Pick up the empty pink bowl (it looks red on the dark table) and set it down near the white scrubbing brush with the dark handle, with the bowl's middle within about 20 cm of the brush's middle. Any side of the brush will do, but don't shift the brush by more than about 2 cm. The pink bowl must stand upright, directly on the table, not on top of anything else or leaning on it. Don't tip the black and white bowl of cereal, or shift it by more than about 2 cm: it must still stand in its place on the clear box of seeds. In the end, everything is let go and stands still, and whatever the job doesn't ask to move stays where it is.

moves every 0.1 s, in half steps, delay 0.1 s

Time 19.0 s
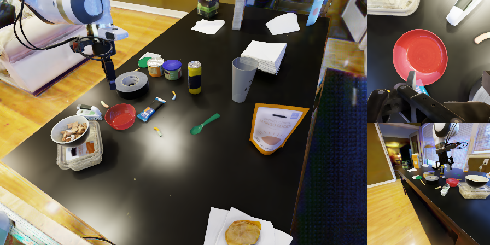C548 R424621408495596472456523587088e394490332

hold
hold
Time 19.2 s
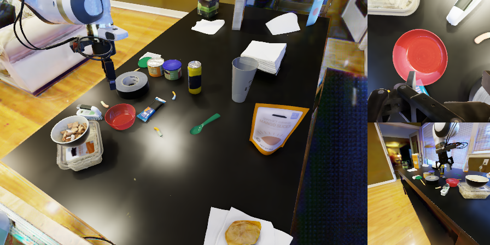C548 R424621408495596472456523587088e394490332

done
